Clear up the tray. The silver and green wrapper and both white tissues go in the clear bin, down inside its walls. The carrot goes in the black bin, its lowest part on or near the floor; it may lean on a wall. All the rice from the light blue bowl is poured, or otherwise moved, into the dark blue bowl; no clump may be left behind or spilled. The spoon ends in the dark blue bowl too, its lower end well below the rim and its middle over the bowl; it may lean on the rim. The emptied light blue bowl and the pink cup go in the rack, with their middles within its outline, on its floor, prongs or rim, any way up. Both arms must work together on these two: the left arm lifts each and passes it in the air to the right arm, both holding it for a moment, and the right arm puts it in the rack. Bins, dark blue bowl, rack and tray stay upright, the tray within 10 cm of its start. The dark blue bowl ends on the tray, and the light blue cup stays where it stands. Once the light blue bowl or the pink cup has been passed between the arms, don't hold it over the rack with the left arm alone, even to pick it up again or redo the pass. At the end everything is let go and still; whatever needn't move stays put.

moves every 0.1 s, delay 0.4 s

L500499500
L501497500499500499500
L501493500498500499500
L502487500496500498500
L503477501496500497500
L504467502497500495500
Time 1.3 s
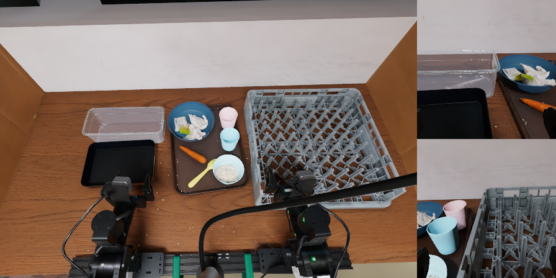C560 R555662321487507599599507513092 L440666316505511599600496495091

L504465504495499495500
L504464507494499494500
L505461511493499494500
L506460514493498493500
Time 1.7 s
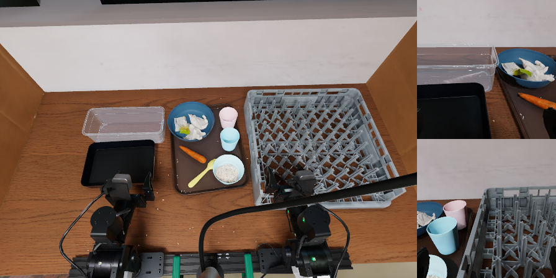C560 R555662321487507599599507513092 L441665316506518598600494495091

L508459518492498493500
L509459523491498493500
L511460529491497493500
L514462533491497493500
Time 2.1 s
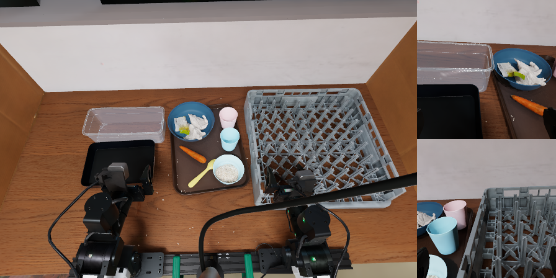C560 R555662321487507599599507513092 L442656318507528596599488496091

L516465537490496493500
L517468542490495494500
L520472546490495494500
L523478548490495495500
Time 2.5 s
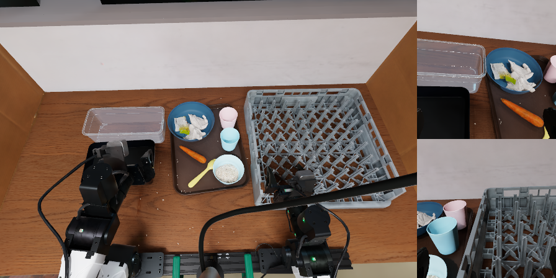C560 R555662321487507599599507513092 L446646326509541591598481499091

L526484550490494496500
L529489552491494496500
L530497552491494497500
L532505551491493498500
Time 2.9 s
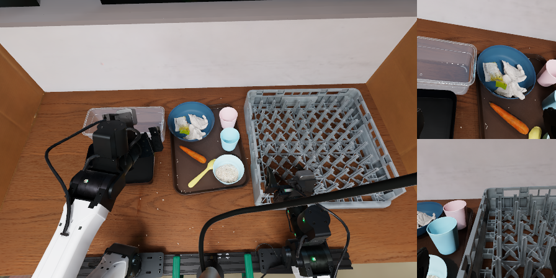C560 R555662321487507599599507513092 L452641340509556583597477505091

L534511549491493498500
L535516547492493499500
L534522544492493500500
L534527540493493500500
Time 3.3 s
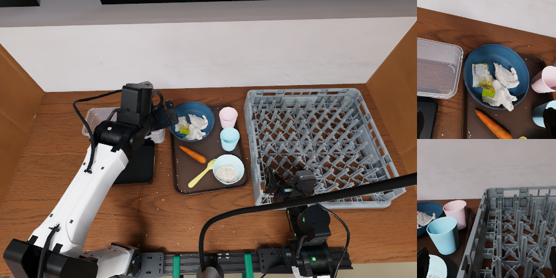C560 R555662321487507599599507513092 L461641358507568573596476512091

L534531536493493501500
L532534531494494501500
L531535528495494502500
L528535523495494502500
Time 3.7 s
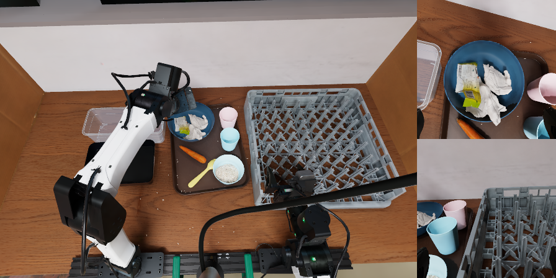C560 R555662321487507599599507513092 L472650373504577563596478520091

L526535519496494502500
L523533515497495502500
L520530512497495503500
L517526510498496502500
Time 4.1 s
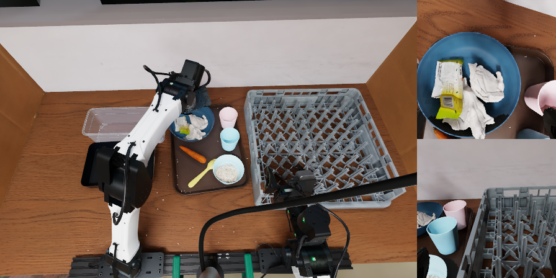C560 R555662321487507599599507513092 L482664383500584555595483526091

L514522508499496502500
L510516506500497502500
L507509505501497501500
L504504504
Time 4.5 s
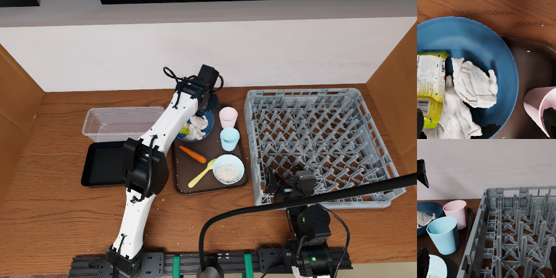C560 R555662321487507599599507513092 L489676387496587549594487530091

L503501503
L503501503
L503501503
L503501503
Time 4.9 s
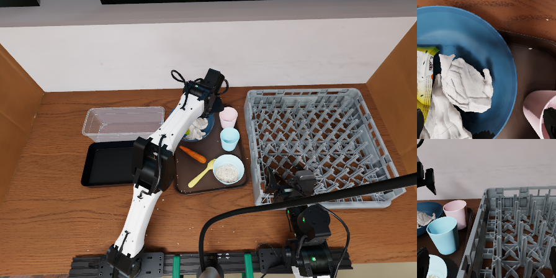C560 R555662321487507599599507513092 L492681388495588547594488533091

L503501503
L502501502
L501501501
hold
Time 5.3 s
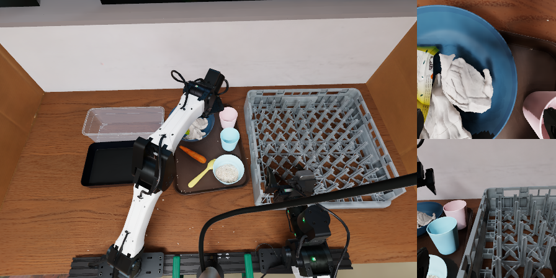C560 R555662321487507599599507513092 L492681388494588547594488533091

hold
hold
hold
L501515504500501500460
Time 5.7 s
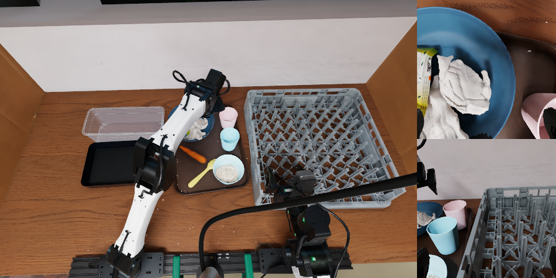C560 R555662321487507599599507513092 L493681388493588548593489534091

L502529507500501500460
L501532505498501501460
L498542501495500503476
L498541502496500502487
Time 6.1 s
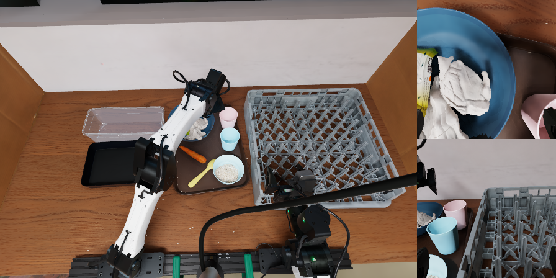C560 R555662321487507599599507513092 L493681389493587549593488534081

L498536503
L496526500
L495524499
L495523500
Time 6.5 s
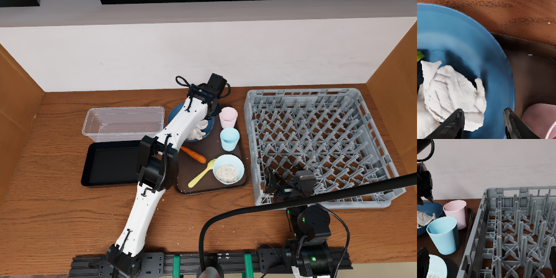C560 R555662321487507599599507513092 L494689392494587549593487534029

L494524499
L493524498497501502500
L493522498497501502500
L494520498
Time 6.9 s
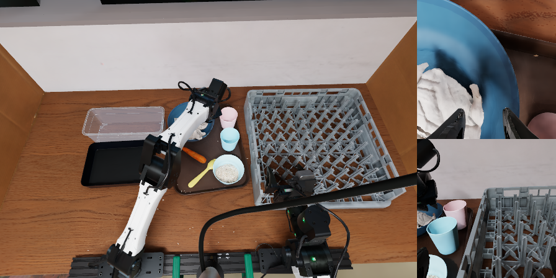C560 R555662321487507599599507513092 L495695394494587550593487534028

L494520498
L494520498498501502500
L494519497497501502500
L493516496497501502500
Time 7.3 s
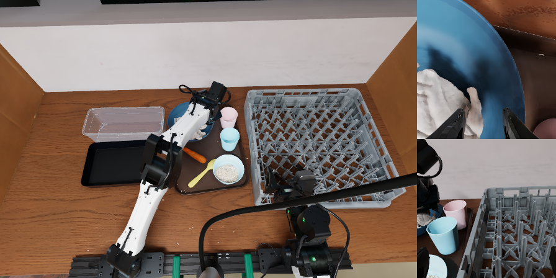C560 R555662321487507599599507513092 L495700394494587550593487534028

L494513497497501502500
L494510497
L494510497
L494509497
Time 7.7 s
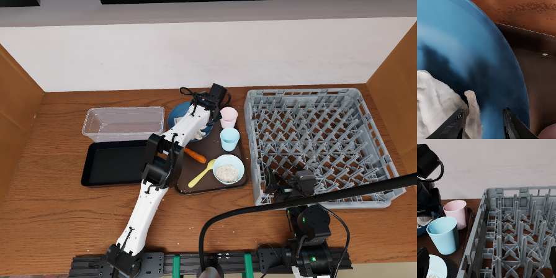C560 R555662321487507599599507513092 L495702394494587550593487534028

L494509497
L495509497
L496507498
L498505498
L499503499
hold
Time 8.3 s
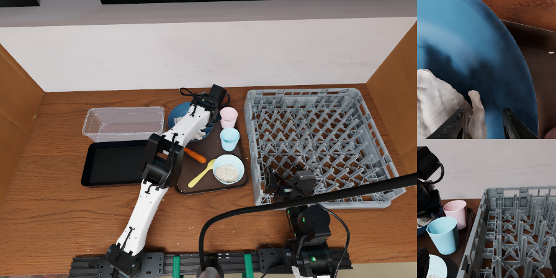C560 R555662321487507599599507513092 L495704394493587549594488534028

hold
hold
hold
hold
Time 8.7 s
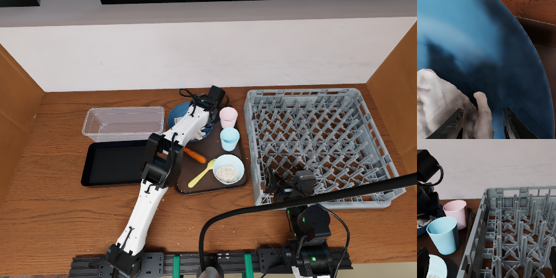C560 R555662321487507599599507513092 L493705394492588548594490533028

hold
L502500500500500499494
L501500500501500499494
L501499500501500500488
L499499499500499500488
L499497499500499500490
L500497499500500500493
L499497499500500500495
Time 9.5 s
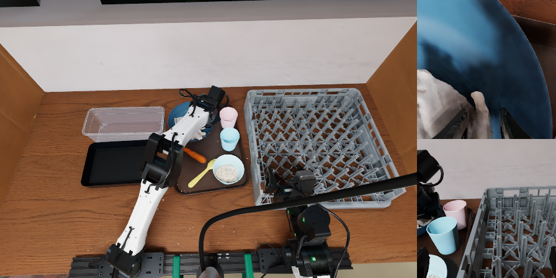C560 R555662321487507599599507513092 L494706394494588548594489533021

L500497499500500500495
L500497499500500500495
L500497499500499500495
L500497499500499500504
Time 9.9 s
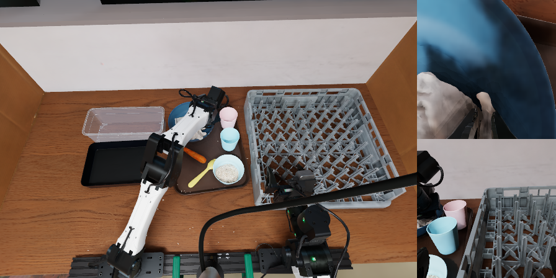C560 R555662321487507599599507513092 L494706394494588548594489533009

L500497500
L500497501
L500497501
L500497501
L500497501
L500497501
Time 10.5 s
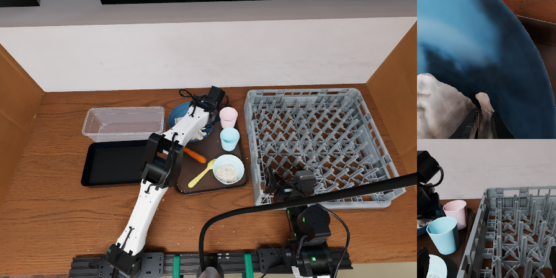C560 R555662321487507599599507513092 L494706394493588548594489533008

L500497501
L501497501
L501497501
L501497502
L501497502
L501497502
